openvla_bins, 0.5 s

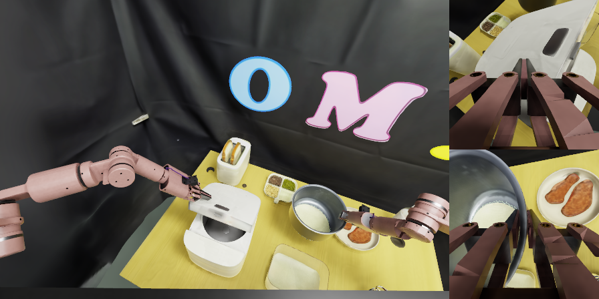R 453 261 815, 3 21 98, 88 46 -13, 10. L -64 169 764, 62 46 63, 16 72 -68, 0. Base. Camera 975, 0 -70 -71

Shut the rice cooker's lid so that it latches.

129 143 144 128 128 128 0 123 151 133 127 139 149 0 128 128 128
